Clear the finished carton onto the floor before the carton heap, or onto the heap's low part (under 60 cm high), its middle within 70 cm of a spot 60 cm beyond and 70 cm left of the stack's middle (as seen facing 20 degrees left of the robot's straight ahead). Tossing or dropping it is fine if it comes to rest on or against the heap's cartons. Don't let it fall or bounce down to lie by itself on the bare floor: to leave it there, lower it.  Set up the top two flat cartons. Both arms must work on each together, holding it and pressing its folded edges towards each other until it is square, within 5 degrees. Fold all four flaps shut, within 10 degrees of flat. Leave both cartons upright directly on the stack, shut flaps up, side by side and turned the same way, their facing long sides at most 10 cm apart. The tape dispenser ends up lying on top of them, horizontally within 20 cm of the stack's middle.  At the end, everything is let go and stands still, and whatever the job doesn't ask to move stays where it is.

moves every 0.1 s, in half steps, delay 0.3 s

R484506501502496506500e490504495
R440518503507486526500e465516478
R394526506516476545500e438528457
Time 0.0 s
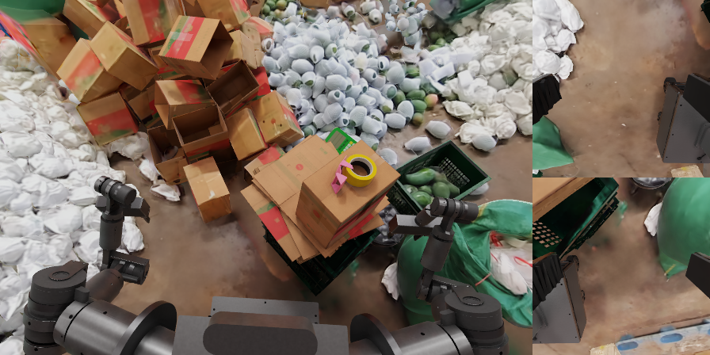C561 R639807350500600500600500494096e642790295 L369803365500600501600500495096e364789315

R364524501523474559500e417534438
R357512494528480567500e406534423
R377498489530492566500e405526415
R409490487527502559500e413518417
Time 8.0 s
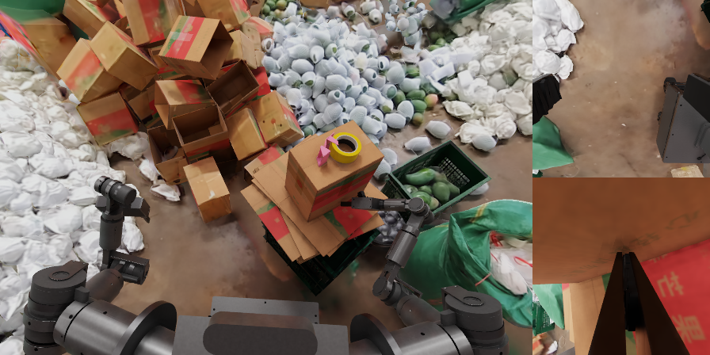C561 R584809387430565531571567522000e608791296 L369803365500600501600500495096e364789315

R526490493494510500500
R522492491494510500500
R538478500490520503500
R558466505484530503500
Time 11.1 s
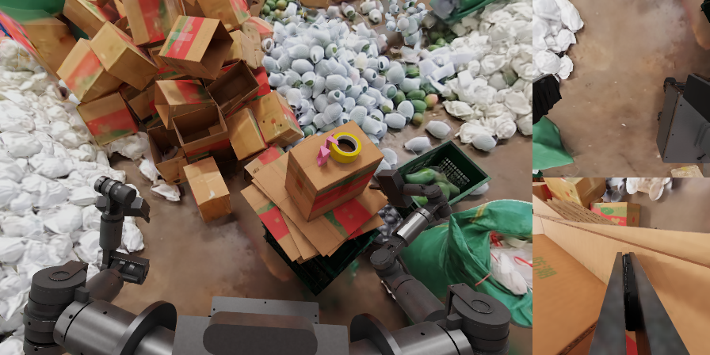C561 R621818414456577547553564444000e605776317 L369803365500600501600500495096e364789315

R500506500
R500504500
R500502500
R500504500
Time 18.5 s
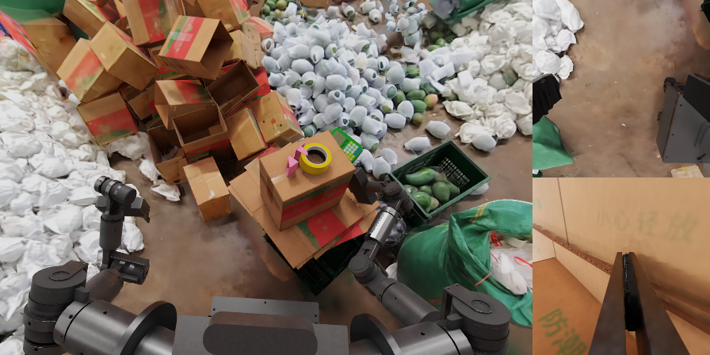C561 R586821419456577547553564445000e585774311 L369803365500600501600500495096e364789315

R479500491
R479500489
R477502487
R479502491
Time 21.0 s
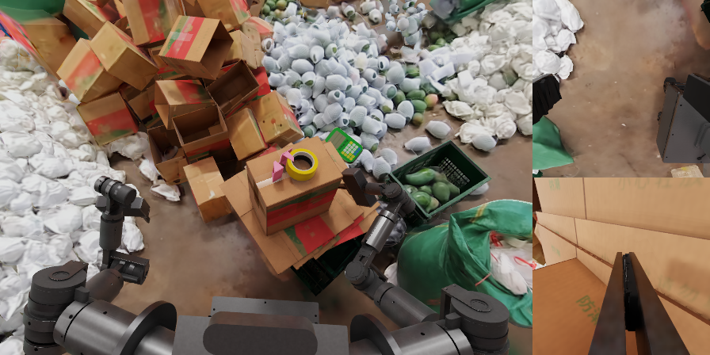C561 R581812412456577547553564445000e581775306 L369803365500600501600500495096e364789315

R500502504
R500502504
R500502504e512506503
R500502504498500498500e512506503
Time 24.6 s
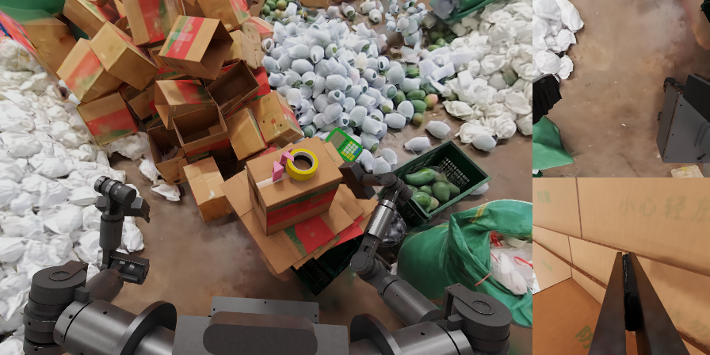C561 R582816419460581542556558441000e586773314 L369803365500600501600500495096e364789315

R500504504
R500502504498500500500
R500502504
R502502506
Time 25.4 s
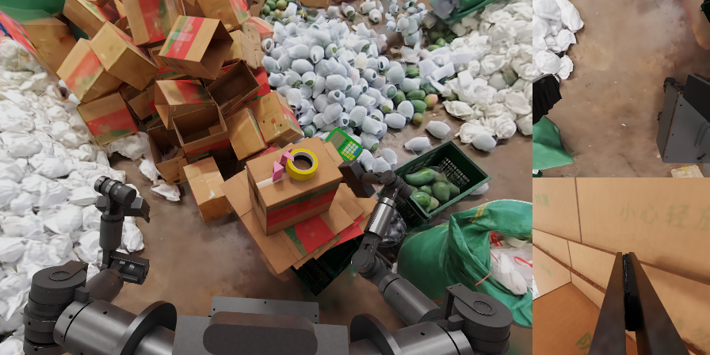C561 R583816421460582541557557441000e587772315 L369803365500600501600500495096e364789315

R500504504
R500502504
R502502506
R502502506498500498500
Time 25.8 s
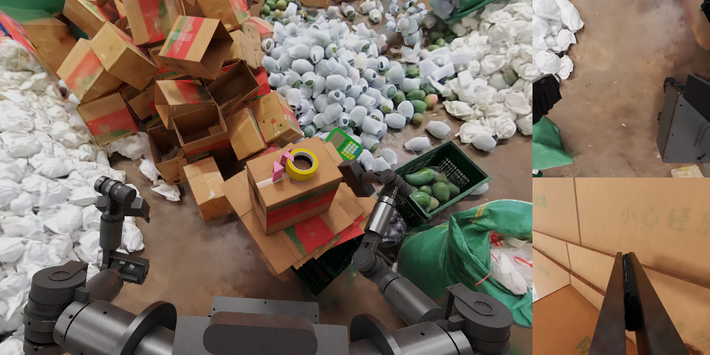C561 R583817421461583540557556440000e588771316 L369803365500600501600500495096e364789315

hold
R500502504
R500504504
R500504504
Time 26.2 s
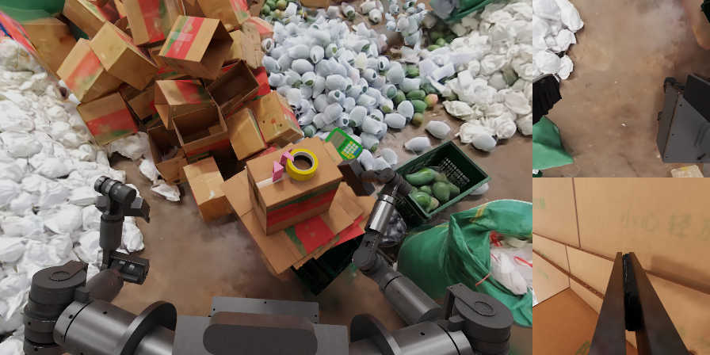C561 R583817422462583540558555440000e588770317 L369803365500600501600500495096e364789315

R500504504
R500502504
R500502504
R502504504
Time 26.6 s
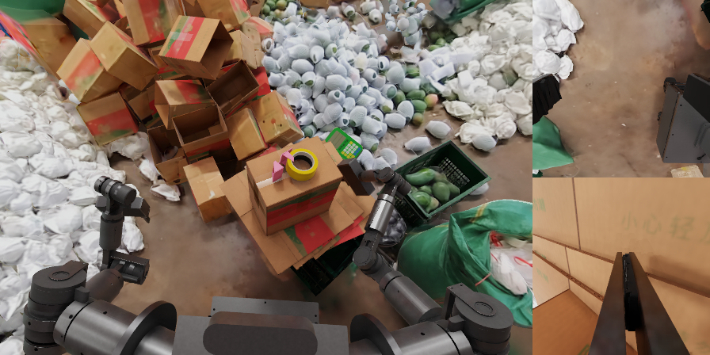C561 R583818423462583540558555440000e589770317 L369803365500600501600500495096e364789315

R502502502
R500502502
R500504504
R500504504
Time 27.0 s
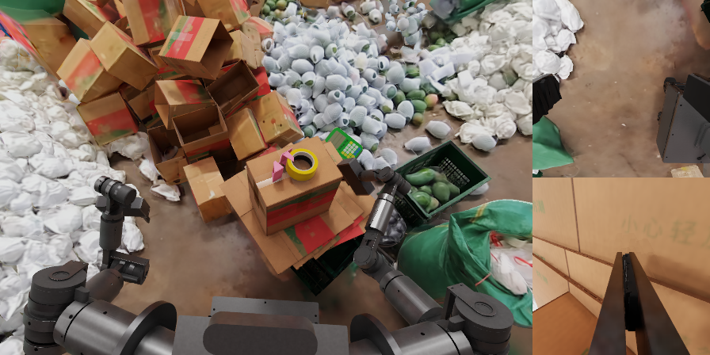C561 R583818424462583540558555440000e589770318 L369803365500600501600500495096e364789315

R500504504
R500504504
R500502504
R502502504
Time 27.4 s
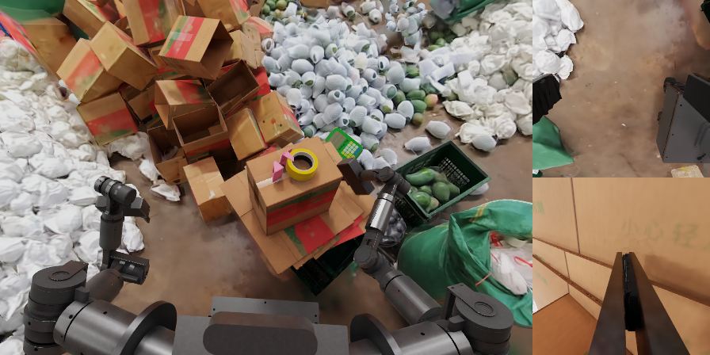C561 R583819424462583540558555440000e589770318 L369803365500600501600500495096e364789315

R502504504
R500504504
R500502502
R500504502
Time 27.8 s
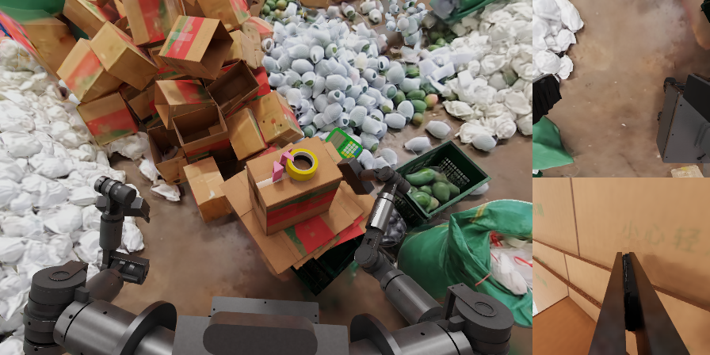C561 R583820425462583540558555440000e590770319 L369803365500600501600500495096e364789315

R500504504
R500504504
R500504504
R502504504
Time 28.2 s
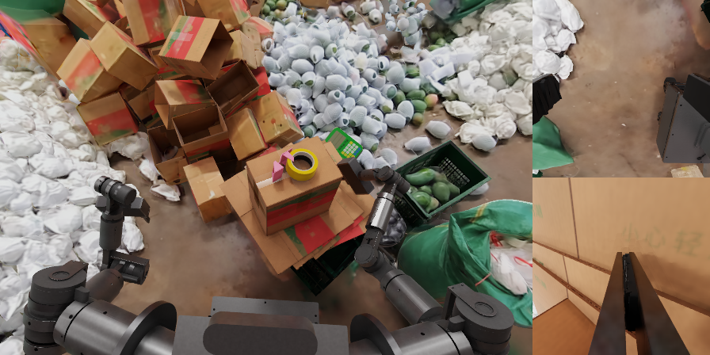C561 R583820426462583540558555440000e590769319 L369803365500600501600500495096e364789315

R502502504
R500502504
R500504504
R500504502
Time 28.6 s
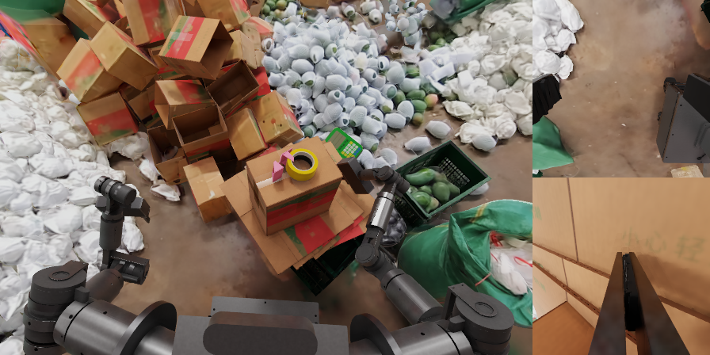C561 R584821426462583540558555440000e591769320 L369803365500600501600500495096e364789315

R500502502
R500504504
R500504504
R502504504
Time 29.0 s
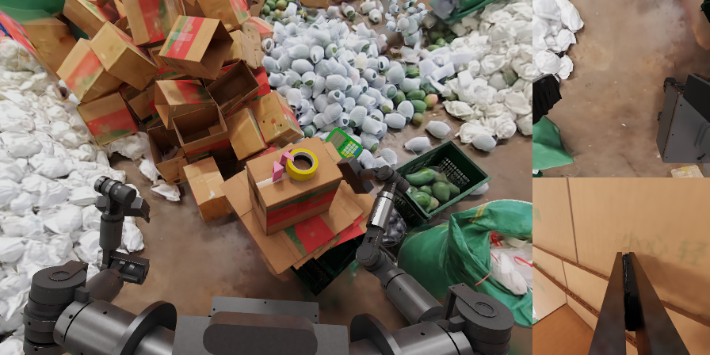C561 R584821427462583540558555440000e591769320 L369803365500600501600500495096e364789315

R502502504
R500502502
R500504500
R500506500
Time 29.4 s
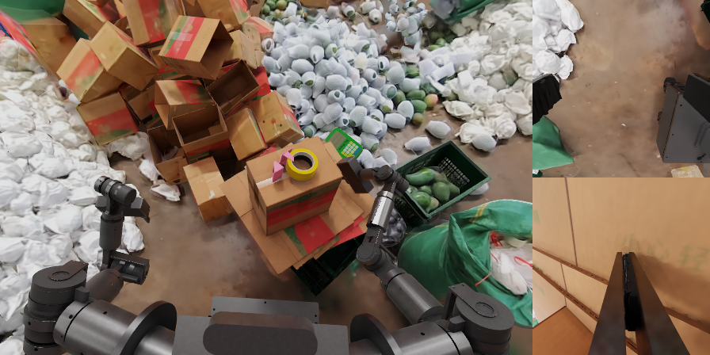C561 R584822428462583540558555440000e592769320 L369803365500600501600500495096e364789315

R500506500
R500504500
R500504500
R500506500
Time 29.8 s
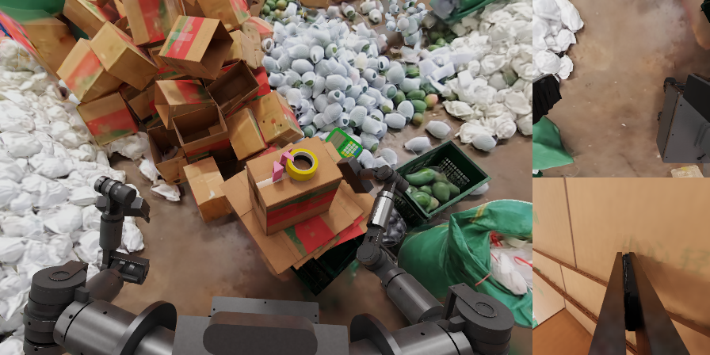C561 R584823428462583540558555440000e592769320 L369803365500600501600500495096e364789315

R500506500
R500504500
R500500500
hold
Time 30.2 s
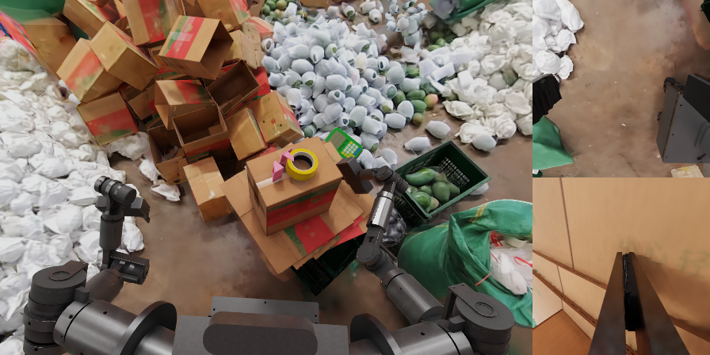C561 R584823428462583540558555440000e592769320 L369803365500600501600500495096e364789315

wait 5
R500502500
hold
hold
R504500504
R510500505
R517504509
R514502507
R514504505
R510502505
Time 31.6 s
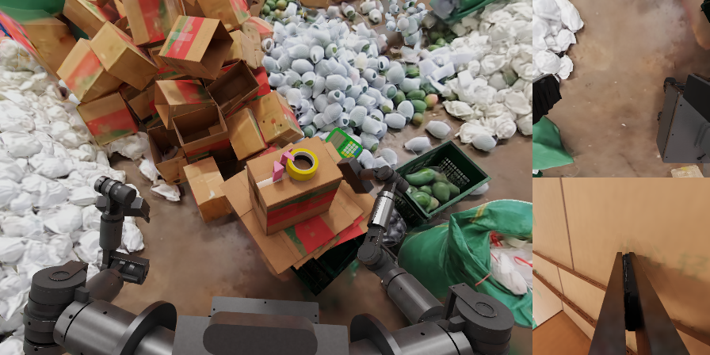C561 R585823429461583540558555440000e593769321 L369803365500600501600500495096e364789315

R510500505
R510500503
R516506505
R512502505
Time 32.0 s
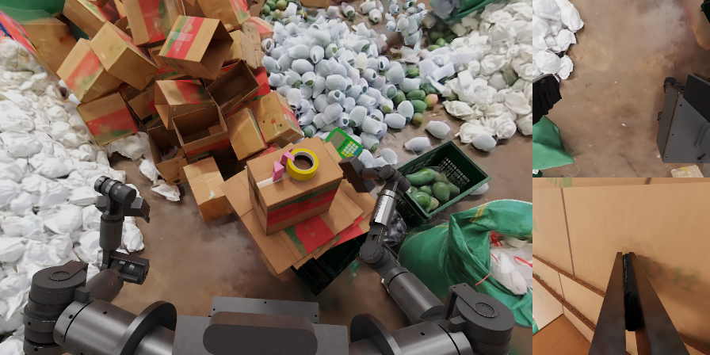C561 R586823430461583540558555440000e595768322 L369803365500600501600500495096e364789315

R516508507
R519508509e510498507
R521508511e512496507
R523512513e515496509
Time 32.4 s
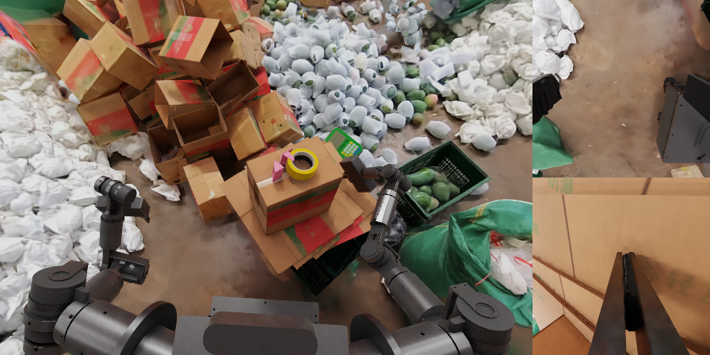C561 R587823430461583539558555440000e595768322 L369803365500600501600500495096e364789315

R527510515e517496509
R527514517e519494513
R531514520e521494513
R533516522e525494515
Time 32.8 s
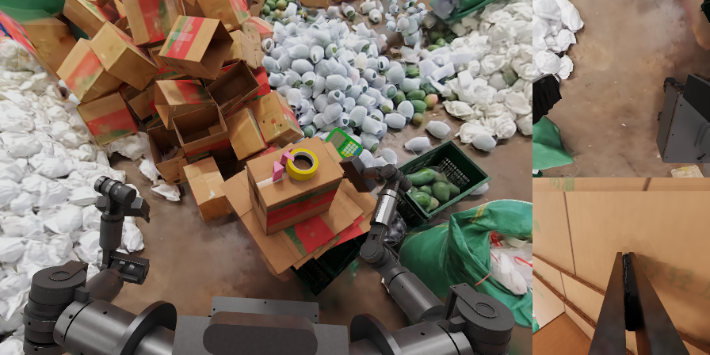C561 R587822429461583539558555440000e595768322 L369803365500600501600500495096e364789315

R537518524e525494517
R542518528e527492519
R550522531e535490522
R558522535500506498500e539490524
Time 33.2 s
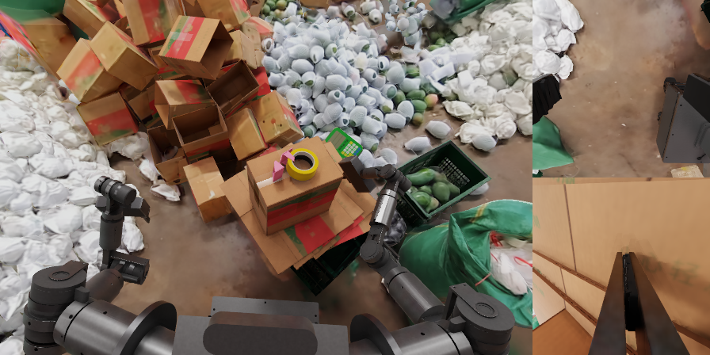C561 R585822428460583539558556441000e594769322 L369803365500600501600500495096e364789315

R564522539500506498500e544488528
R566520540502508496500e544488528
R500500500500500500500
R500500500
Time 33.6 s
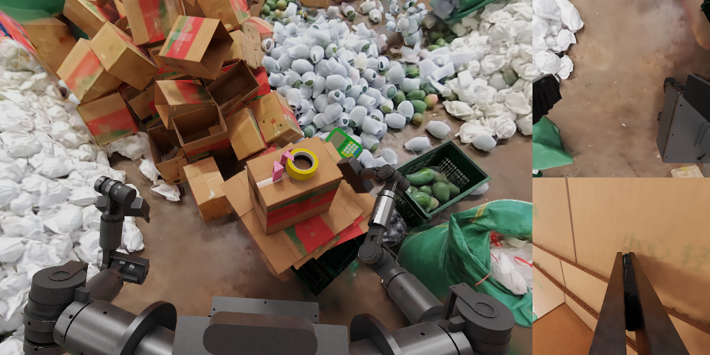C561 R586823429460583538558556441000e593769321 L369803365500600501600500495096e364789315

R498488492
R496498498
hold
hold
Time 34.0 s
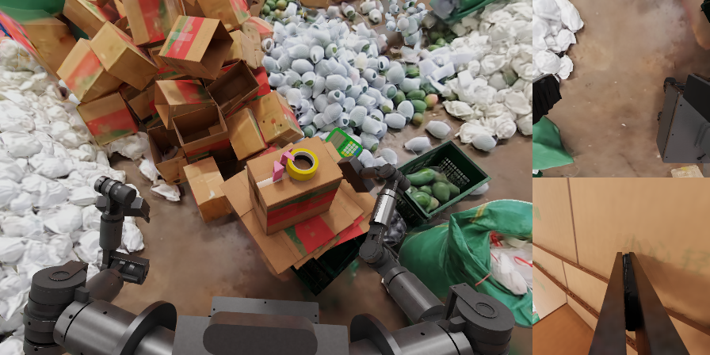C561 R583821428459583538558556441000e594768322 L369803365500600501600500495096e364789315

R498502498
R494504494
R490504493
R486502493
R483500491
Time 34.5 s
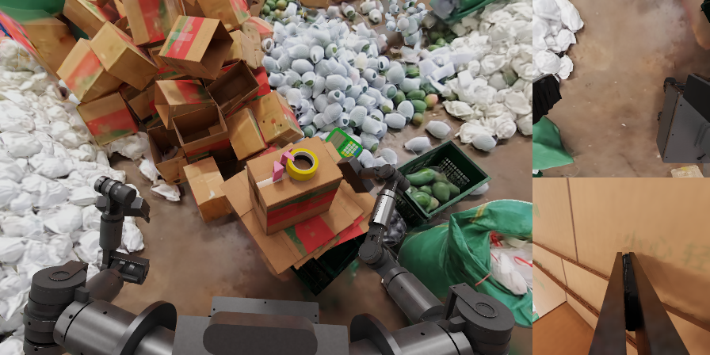C561 R582822427459583537558556441000e593769321 L369803365500600501600500495096e364789315

R483500489
R483500487
R481500487
R481500489
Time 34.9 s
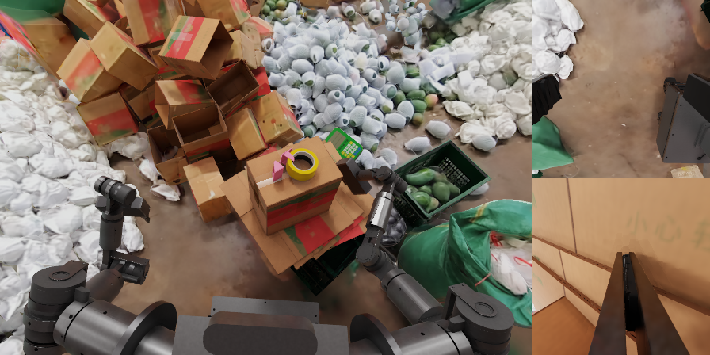C561 R580822425459583538558556441000e591770319 L369803365500600501600500495096e364789315

R481500489
R481500487
R479500487
R488500493
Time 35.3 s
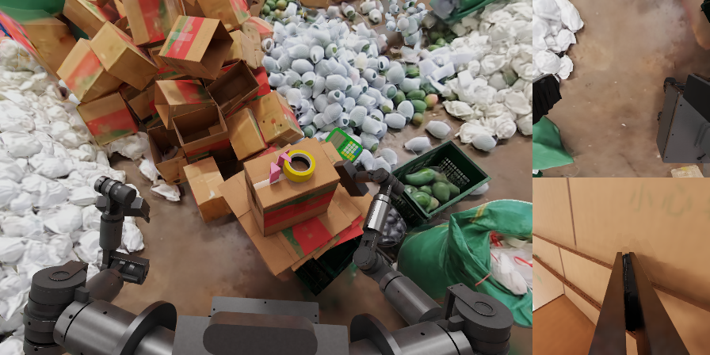C561 R576822422459583538558556441000e587771316 L369803365500600501600500495096e364789315

R496500498
R528462494
R555424489
R536452498
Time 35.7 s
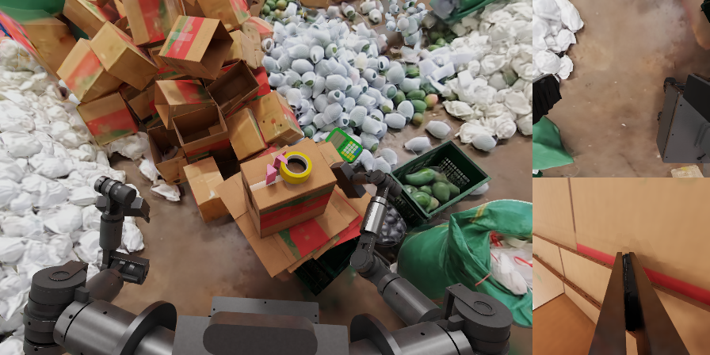C561 R574822421459583538558556441000e586771316 L369803365500600501600500495096e364789315

R508490504
hold
hold
hold
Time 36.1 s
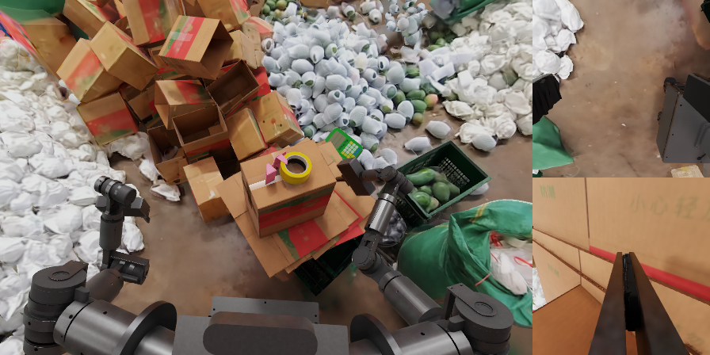C561 R580813420459583537558556441000e587770317 L369803365500600501600500495096e364789315

R507460486512492497540
R515420473522484495540
R516414471522482495536
R518412471522484495518
R516412469522484497500
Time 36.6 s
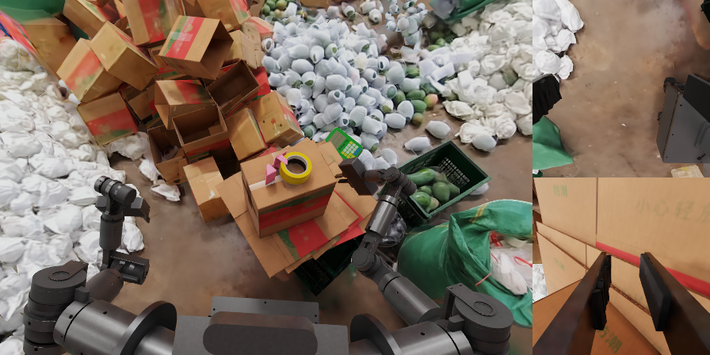C561 R582804417458580542563559450040e587771316 L369803365500600501600500495096e364789315

R514412469522484497500
R508412468522484495500
R502412464522484495500
R498412464524484495500
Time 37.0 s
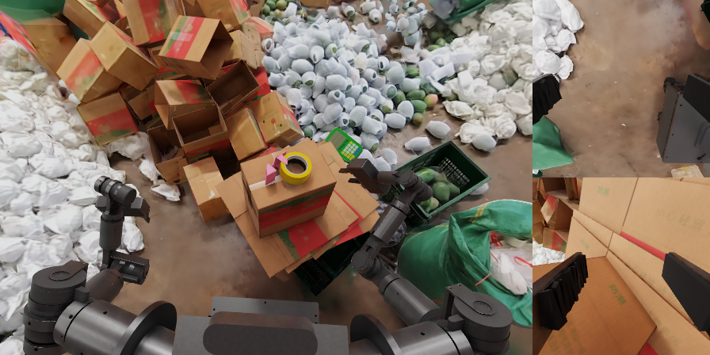C561 R585781408453573550571564472058e587772315 L369803365500600501600500495096e364789315

R494412464524484495500
R494412462522484497500
R494412462522484497500
R494412462522484495500
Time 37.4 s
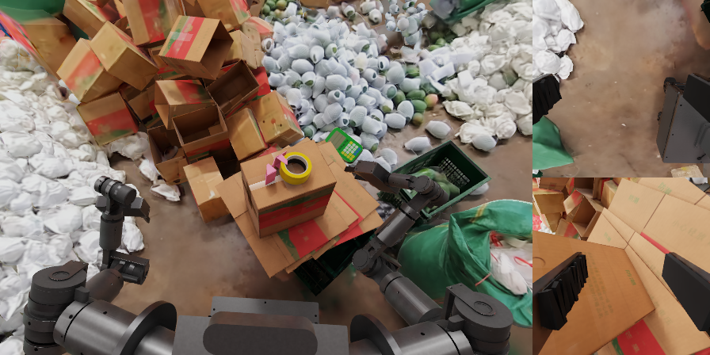C561 R584761400449566555576565493058e588770318 L369803365500600501600500495096e364789315

R494412462522484495500
R494412462522484497500
R494410462522484497500
R494410462524484495500e528464543
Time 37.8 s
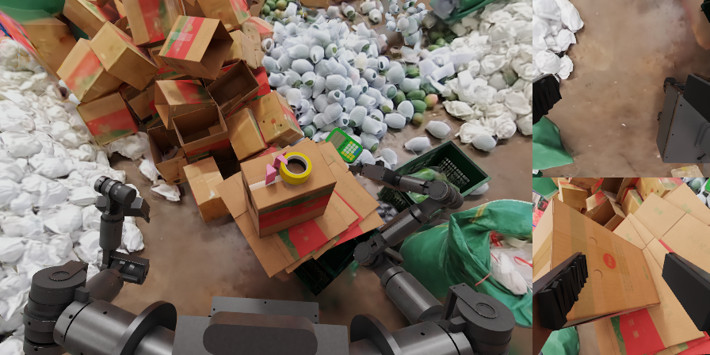C561 R583744392444559558578562512058e590766323 L369803365500600501600500495096e364789315

R494410462524484495500e534462542
R499452482512492497500
R502490500
hold
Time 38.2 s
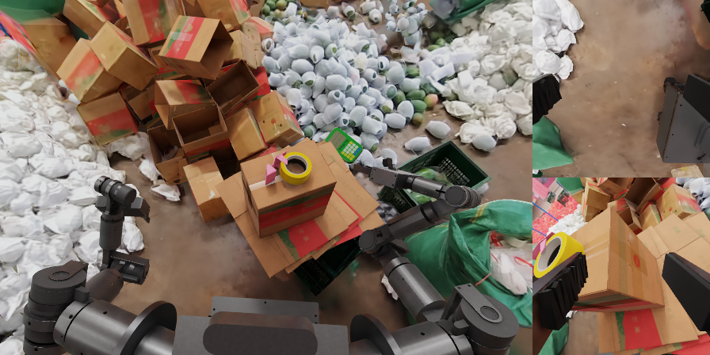C561 R581724383438550560577555533058e593759330 L369803365500600501600500495096e364789315

hold
R492500500e496498500
R472500500498498496500e488498499
R448500499497496490500e480496497
R424498496499496484500e472496494
